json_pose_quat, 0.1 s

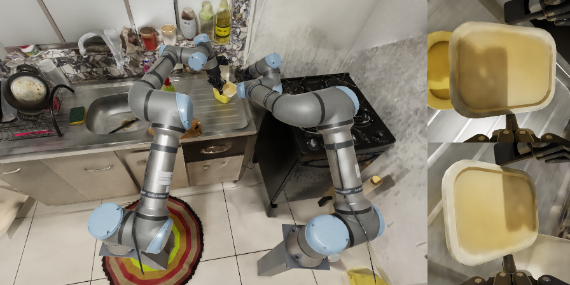R 864 -72 235, 35 54 -76, 50 58 64, 1. L 776 6 232, -16 -35 -92, -58 -72 37, 0. Camera -193 4 1159, 56 2 -83, 6 -100 1
{"right": {"position": [0.864, -0.072, 0.235], "rotation": [0.078, 0.314, 0.885, 0.335], "gripper": 0.001}, "left": {"position": [0.776, 0.006, 0.232], "rotation": [0.195, 0.928, -0.318, -0.019], "gripper": 0.000}}

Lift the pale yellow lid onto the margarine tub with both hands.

{"right": {"position": [0.873, -0.054, 0.233], "rotation": [0.067, 0.303, 0.887, 0.342], "gripper": 0.000}, "left": {"position": [0.790, 0.017, 0.235], "rotation": [0.192, 0.930, -0.311, -0.020]}}
